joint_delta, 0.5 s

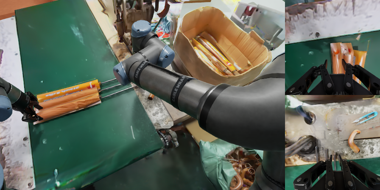R joints -59 -123 -85 -62 90 109, 650 -71 401, 0 -1 -100, -98 -21 0, 27. L joints -59 -105 -112 -54 85 -69, 518 441 395, 1 -9 -100, 98 18 -1, 58. Camera 156 1 1080, 50 -8 -86, -15 -99 0

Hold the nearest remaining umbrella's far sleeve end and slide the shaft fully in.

R511486492523500472500 L500500500500500500499
